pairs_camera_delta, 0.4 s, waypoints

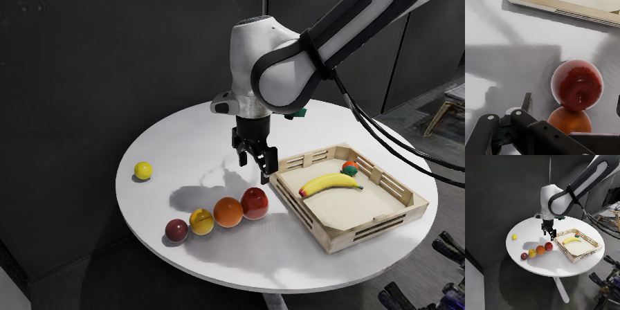R 52 47 683, 5 84 54, 53 44 -73, 88. Camera 531, -3 -83 -56

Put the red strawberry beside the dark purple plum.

position x=+163 y=-41 z=+49 rotation rx=+1.1 ry=+0.2 rz=+1.3 grip=+1
